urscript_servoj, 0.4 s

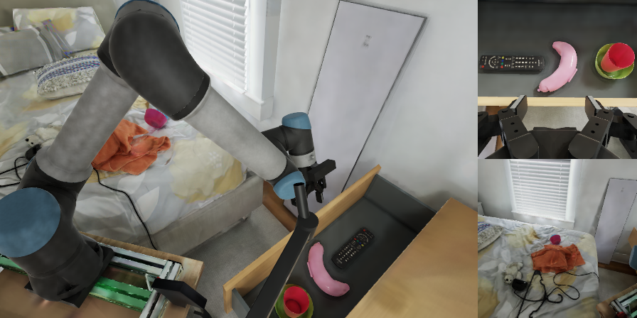R joints -239 -46 96 -150 -113 66, 377 -569 98, -27 -33 -90, -79 62 0, 72. Camera -171 -470 752, 72 19 -67, 25 -97 0
servoj([-4.1800, -0.8057, 1.6820, -2.6146, -1.9778, 1.1596])
rq_move(40)

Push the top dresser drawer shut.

servoj([-4.0980, -0.7523, 1.7030, -2.6977, -2.0994, 1.2295])
rq_move(159)
